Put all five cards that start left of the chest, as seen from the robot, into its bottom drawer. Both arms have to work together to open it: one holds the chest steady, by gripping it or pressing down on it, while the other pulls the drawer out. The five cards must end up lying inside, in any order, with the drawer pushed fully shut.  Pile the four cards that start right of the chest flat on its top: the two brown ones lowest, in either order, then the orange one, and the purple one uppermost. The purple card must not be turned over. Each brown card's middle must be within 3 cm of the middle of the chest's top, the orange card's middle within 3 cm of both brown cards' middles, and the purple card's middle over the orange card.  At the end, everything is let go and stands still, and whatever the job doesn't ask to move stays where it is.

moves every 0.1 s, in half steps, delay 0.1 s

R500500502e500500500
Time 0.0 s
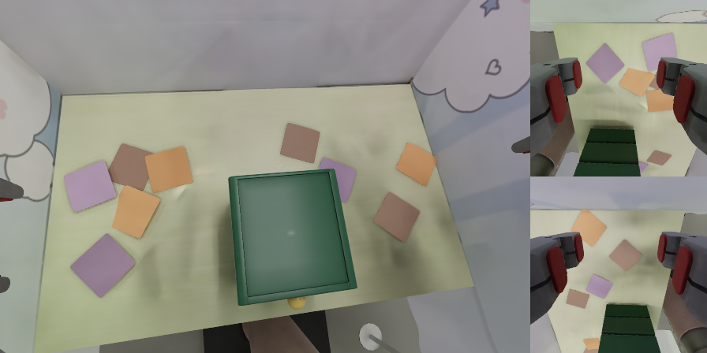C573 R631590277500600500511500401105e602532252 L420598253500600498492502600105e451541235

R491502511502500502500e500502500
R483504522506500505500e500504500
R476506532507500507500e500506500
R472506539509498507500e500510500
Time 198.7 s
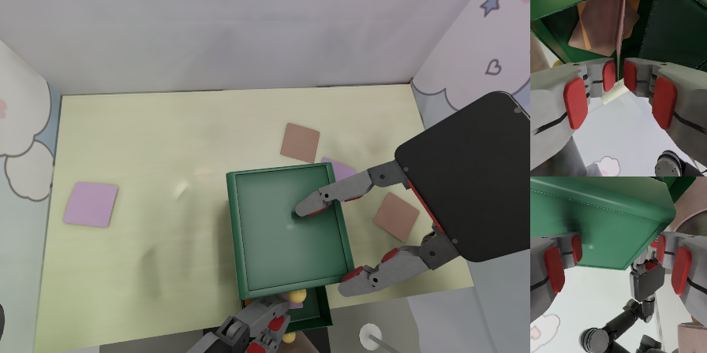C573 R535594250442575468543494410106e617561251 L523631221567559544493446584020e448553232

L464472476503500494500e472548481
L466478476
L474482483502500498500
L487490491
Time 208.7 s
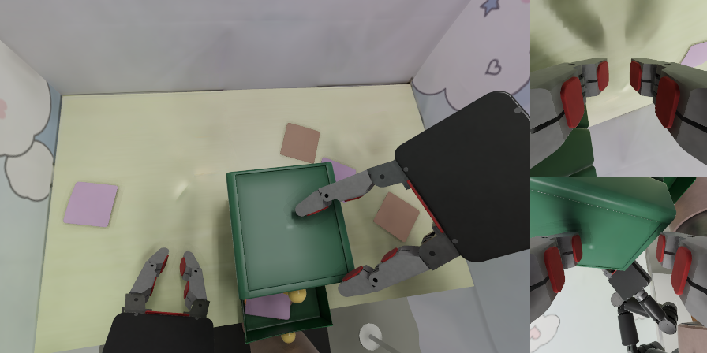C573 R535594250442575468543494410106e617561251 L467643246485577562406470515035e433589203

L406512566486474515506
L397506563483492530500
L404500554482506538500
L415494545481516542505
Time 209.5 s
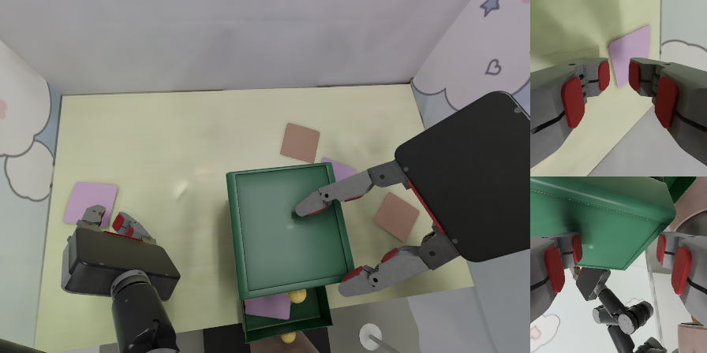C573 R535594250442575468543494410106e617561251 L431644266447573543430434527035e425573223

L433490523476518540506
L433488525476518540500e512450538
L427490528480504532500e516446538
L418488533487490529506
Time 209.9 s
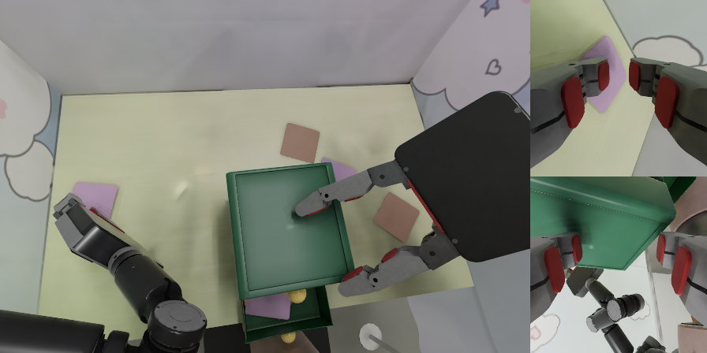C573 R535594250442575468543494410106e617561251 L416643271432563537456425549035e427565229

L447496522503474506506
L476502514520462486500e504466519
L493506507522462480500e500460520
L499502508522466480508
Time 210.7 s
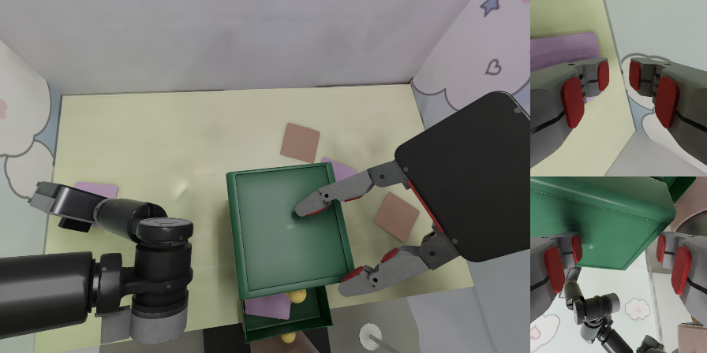C573 R535594250442575468543494410106e617561251 L407644275429567520436426518037e427556235

L498494504
hold
hold
L500500500500500500506
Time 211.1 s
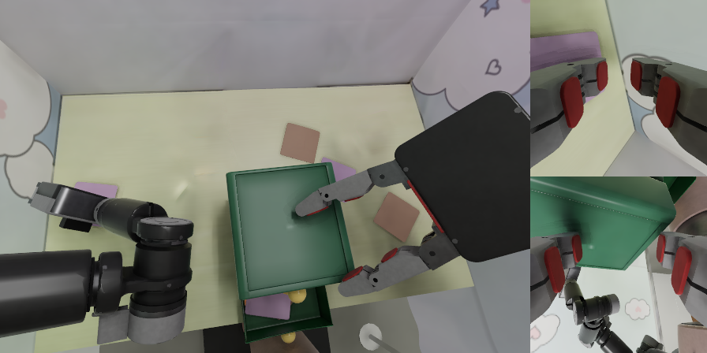C573 R535594250442575468543494410106e617561251 L407644276428567520435426518039e428553236

hold
hold
L500500502500500500508
hold
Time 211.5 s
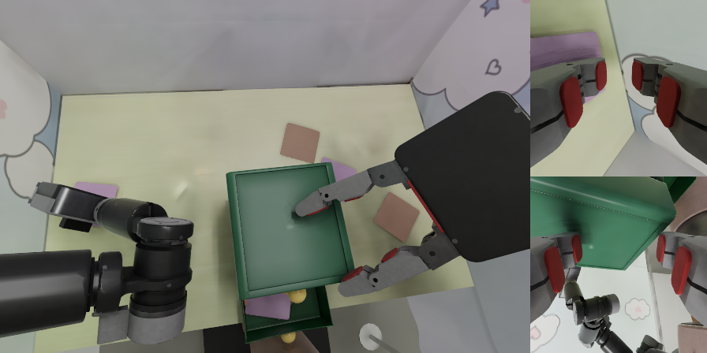C573 R535594250442575468543494410106e617561251 L407644276428567520435426518041e428553236

hold
hold
L500500500500500500508
hold
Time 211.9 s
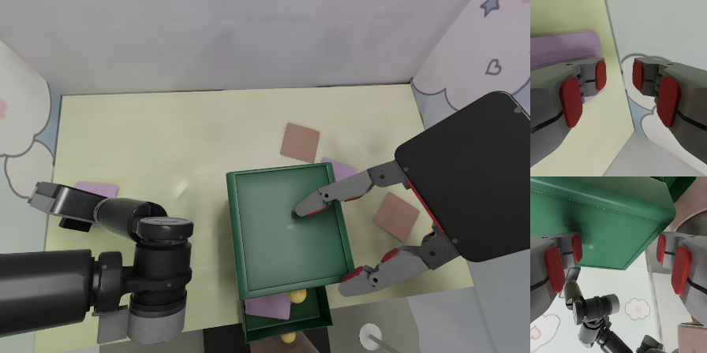C573 R535594250442575468543494410106e617561251 L407644276428567520435426517041e428553236

hold
hold
L500500500500500500507
hold
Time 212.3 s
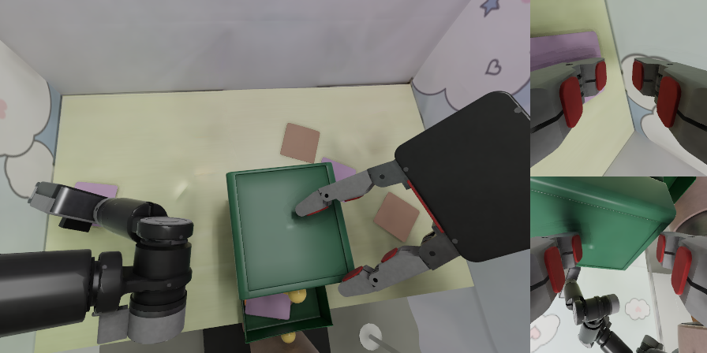C573 R535594250442575468543494410106e617561251 L407644276428567520435426517040e428553236

hold
L500500500500500500506
L500500500500500500506
hold
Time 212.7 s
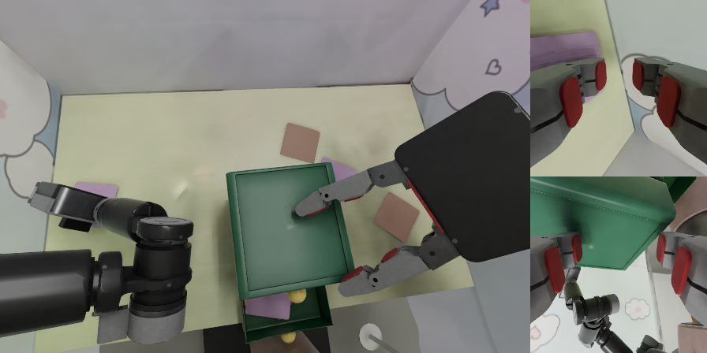C573 R535594250442575468543494410106e617561251 L407644276428567520435426517039e428553236

hold
L500500500500500500508
hold
hold
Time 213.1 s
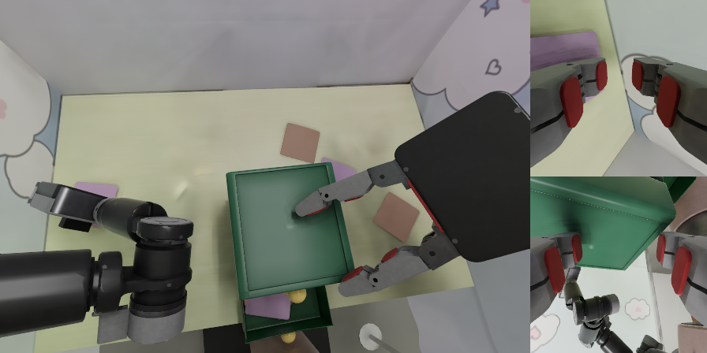C573 R535594250442575468543494410106e617561251 L407644276428567520435426517036e428553236

L500500500500500500505
L500500500500500500506
hold
hold
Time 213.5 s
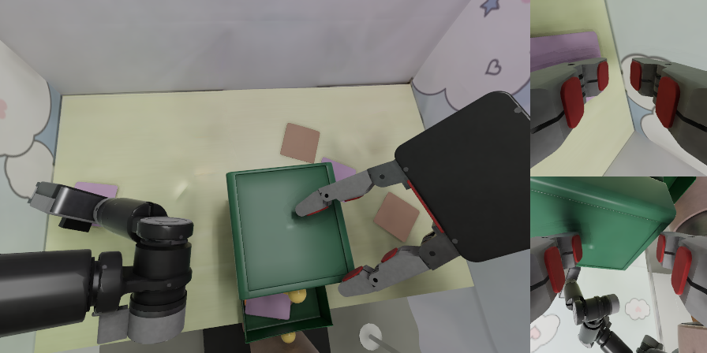C573 R535594250442575468543494410106e617561251 L407644276428567520435426517034e428553236

L500500500500500500508
hold
hold
hold
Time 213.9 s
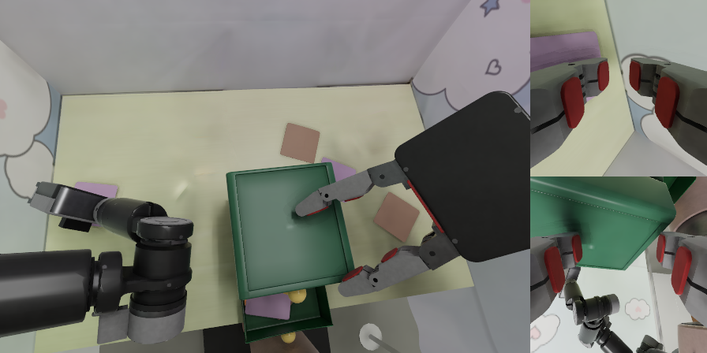C573 R535594250442575468543494410106e617561251 L407644276428567520435426517034e428553236

L500500500500500500506
hold
hold
L500500500500500500505
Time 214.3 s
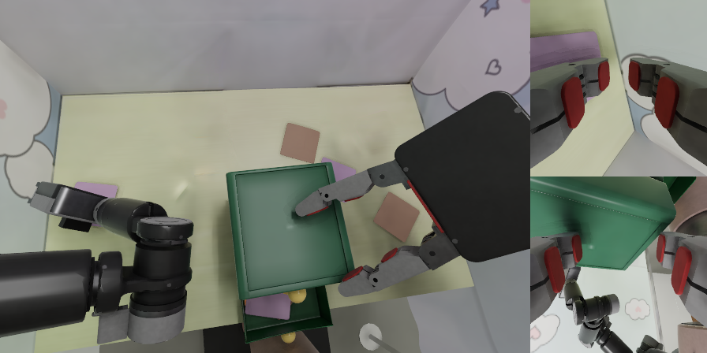C573 R535594250442575468543494410106e617561251 L407644276428567520435426517034e428553236

L500500500500500500507
hold
hold
L500500500500500500506
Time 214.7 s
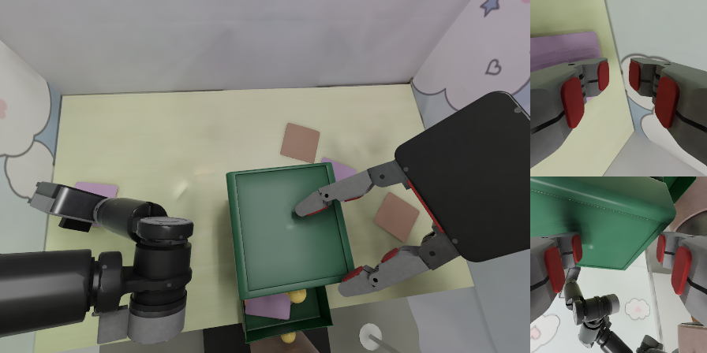C573 R535594250442575468543494410106e617561251 L407644276428567520435426517037e428553236

hold
hold
hold
L500500500500500500508
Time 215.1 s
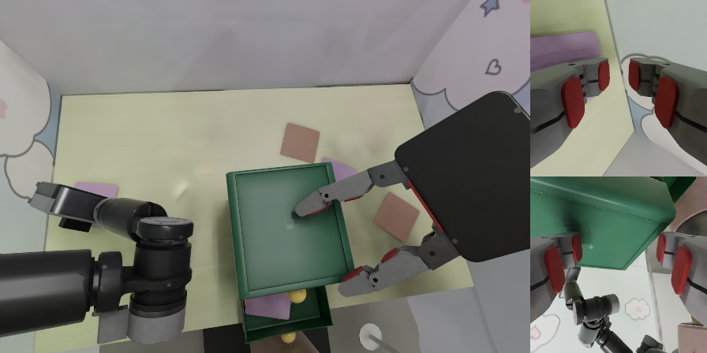C573 R535594250442575468543494410106e617561251 L407644276428567520435426517036e428553236

hold
hold
hold
L500500500500500500507
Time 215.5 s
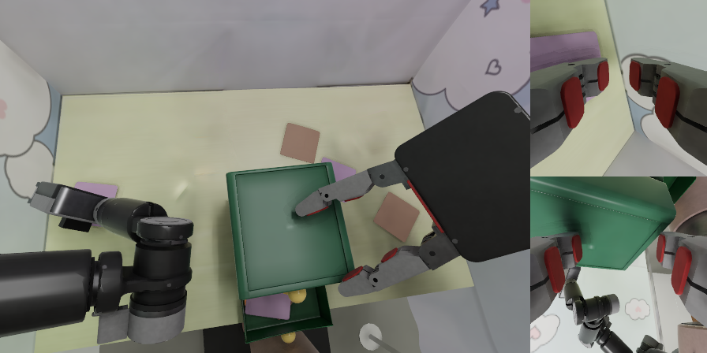C573 R535594250442575468543494410106e617561251 L407644276428567520435426517038e428553236

hold
hold
L500500500500500500505
L500500500500500500506
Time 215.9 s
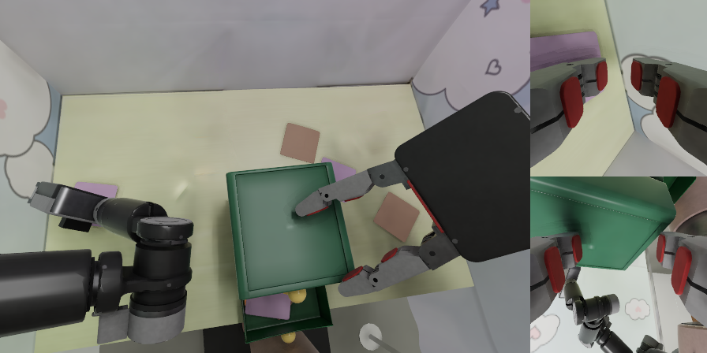C573 R535594250442575468543494410106e617561251 L407644276428567520435426517040e428553236

L500502500
L500504500
L500506500500500500507
L500506500e513472511
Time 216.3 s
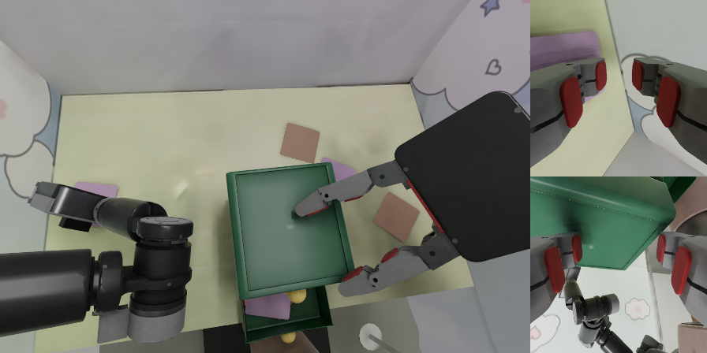C573 R535594250442575468543494410106e617561251 L407644276428567520435426517041e428553236

L500504500e515464514
L500498504
L500502502500500500508
L500506500
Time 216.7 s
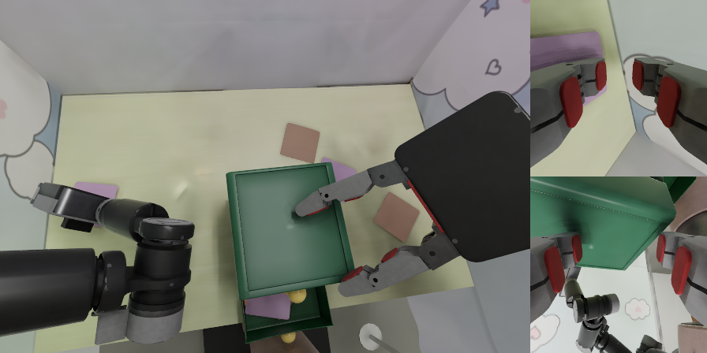C573 R535594250442575468543494410106e617561251 L407645276428567520435426518041e430549237

L500506500e510484505
L500504500500500500505e511482505
L498502502500500500506
hold
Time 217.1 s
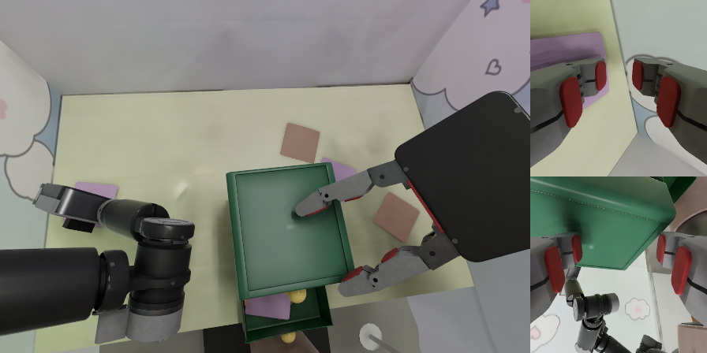C573 R535594250442575468543494410106e617561251 L407647275429567520435426518039e431547238

L500502500
L500504500500500500508
L500506500
L500506500
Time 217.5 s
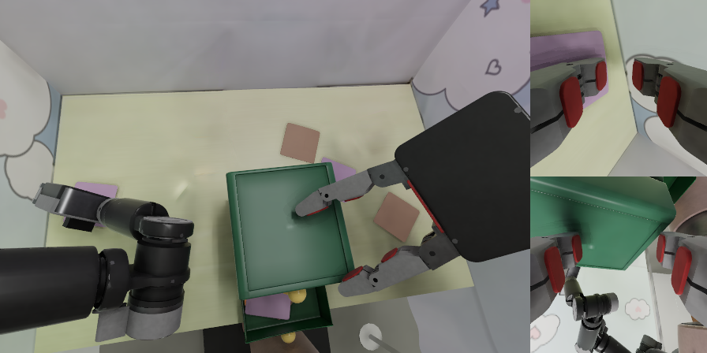C573 R535594250442575468543494410106e617561251 L407647276429567520435426517038e432547238

L500504500e510494501
L500504500500500500508e510492503
L500502502
L500504500
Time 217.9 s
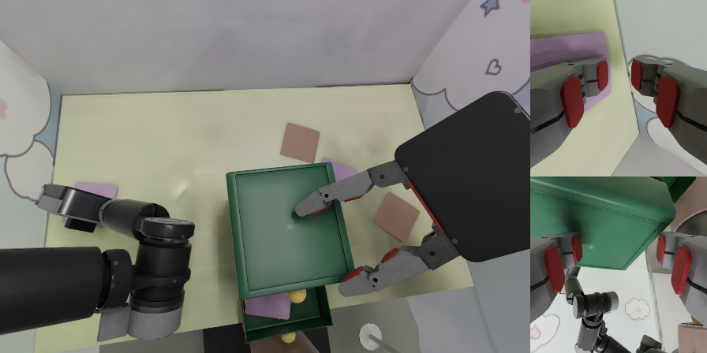C573 R535594250442575468543494410106e617561251 L407648276429567519435426518038e433547238

L500504500
L500504500
L502506500
L502506500
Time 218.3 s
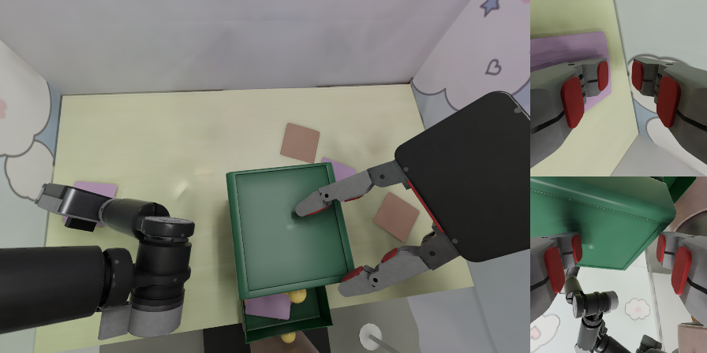C573 R535594250442575468543494410106e617561251 L407648276428567520435426518038e433547238

L500504500
L500504500
L500500500
L500500500
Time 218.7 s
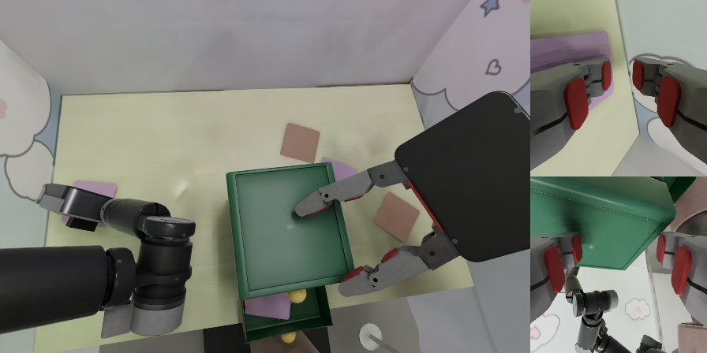C573 R535594250442575468543494410106e617561251 L407649276428567520435426518038e433547238

L500500500
hold
L500502500
L500506500
L508504497500506500500
L517502492500510500500
L526500485500516500500
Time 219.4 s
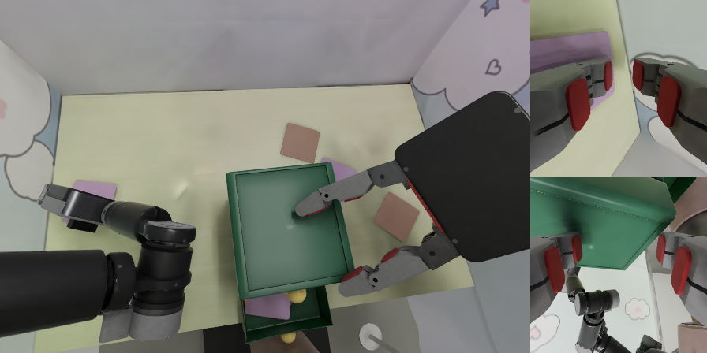C573 R535594250442575468543494410106e617561251 L408649276429567522436425519038e433548238

L532502479500522500500
L539502476500528500500
L543500475500530500500
L550502467498534500500
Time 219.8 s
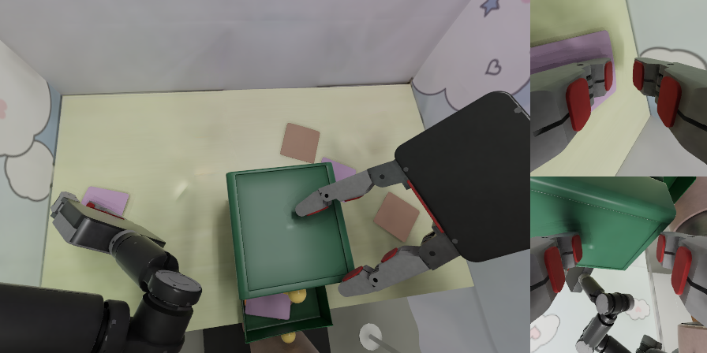C573 R535594250442575468543494410106e617561251 L416649272434567535440425530038e433549237

L552502465498536500500
L556504462498538500500
L556502462500538500500
L554502462500538500500
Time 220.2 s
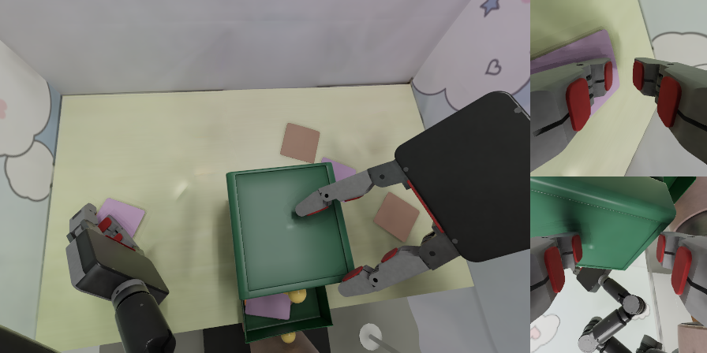C573 R535594250442575468543494410106e617561251 L427649265445566551451425544038e436552236

L554502462498538502500
L555502460498538502500
L555502460500538500500
L553502459500538500500
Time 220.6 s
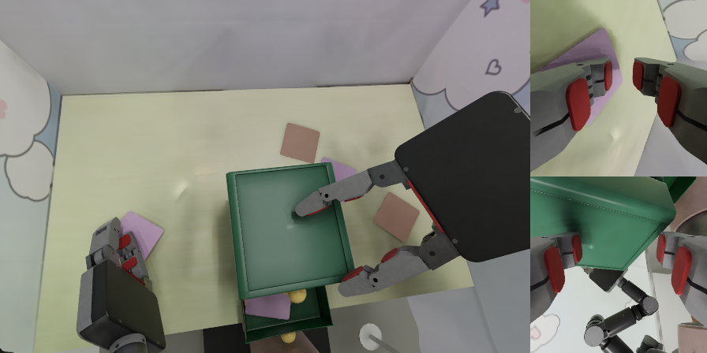C573 R535594250442575468543494410106e617561251 L439649257462566565466425557038e442558232

L555504458498538500500
L548502461498534502500
L544502465500530500500
L535502474500522500500
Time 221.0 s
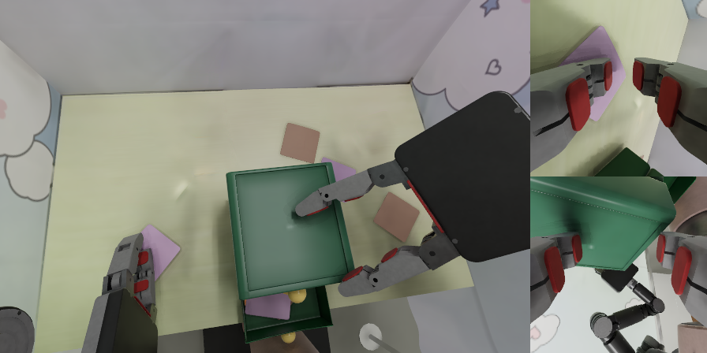C573 R535594250442575468543494410106e617561251 L450649249480566572483425564038e447564227

L524502479498516500500
L513502489500508500500
hold
hold
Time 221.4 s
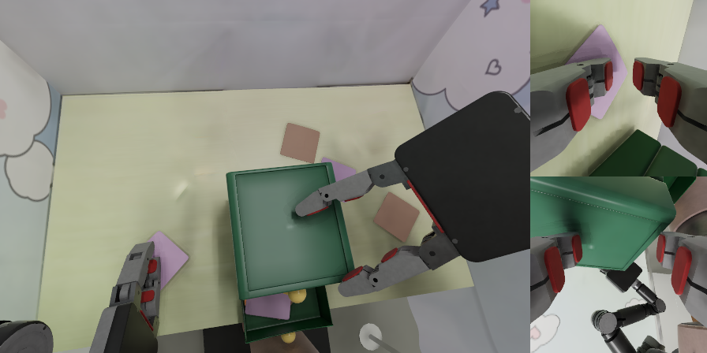C573 R535594250442575468543494410106e617561251 L454649246487566574490425565038e450566225

hold
hold
L500500498498500498500
L500498498
L513498487498510500500
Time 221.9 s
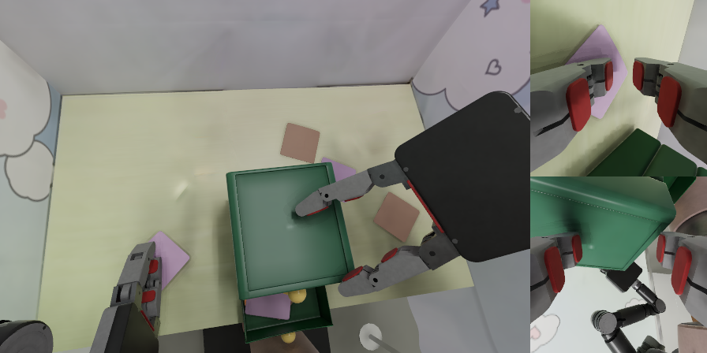C573 R535594250442575468543494410106e617561251 L455649245488566574489425565038e450567224

L525500477500520500500
L536500466500526500500
L545500457498532500500
L550500451498536500500
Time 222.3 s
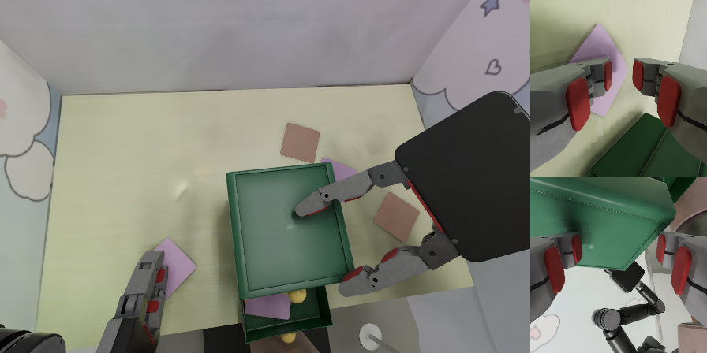C573 R535594250442575468543494410106e617561251 L461649240499566575500425566038e452570221

L550500451500538500500
L552502451500538500500e507522473
L550502451500538500500e505518476
L548500451500536500500
